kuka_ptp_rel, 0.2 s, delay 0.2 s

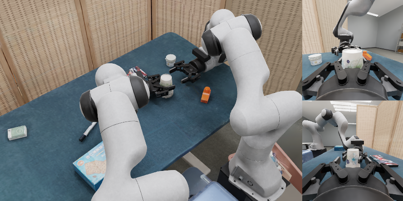R joints -16 60 -23 -90 76 60 159, 532 -326 80, 3 100 0, 100 -3 -1, 85. L joints -18 67 -12 -77 -88 102 98, 529 -285 63, -30 -95 0, -95 30 0, 60. Camera -332 454 1088, 57 -41 -71, -59 -80 -1

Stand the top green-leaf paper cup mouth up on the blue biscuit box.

L: PTP_REL {A1 0.26, A2 -1.99, A3 -0.19, A4 -1.55, A5 -0.07, A6 0.10, A7 -0.43}
L: GRIP(59.3)
